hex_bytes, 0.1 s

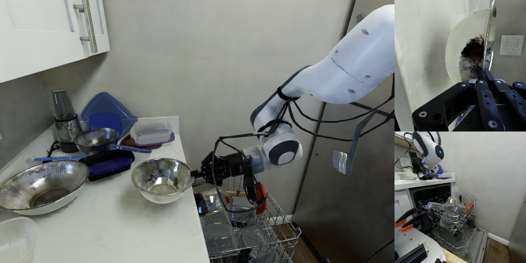R -3 415 557, -97 24 -9, -24 -97 -1, 5. Camera 531, 1 42 91, 100 -1 0

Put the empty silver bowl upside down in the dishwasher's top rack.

800800800800800800FFF
